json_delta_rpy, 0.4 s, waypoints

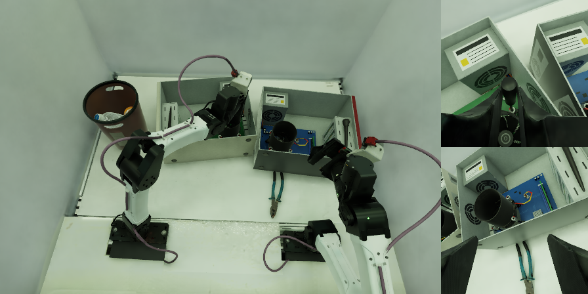R 209 -293 282, 92 -11 -38, -28 -86 -43, 88. L 467 -27 214, 88 -35 -33, -38 -93 -2, 17. Camera -170 11 990, 48 3 -88, 6 -100 0

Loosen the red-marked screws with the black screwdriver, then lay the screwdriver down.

{"right": {"position": {"x": 0.0, "y": 0.0, "z": 0.2}, "rotation": {"roll": 0.0, "pitch": -0.1, "yaw": 0.0}}, "left": {"position": {"x": 0.3, "y": -1.2, "z": -11.2}, "rotation": {"roll": 0.3, "pitch": 0.4, "yaw": -0.2}, "grip": 0.00}}
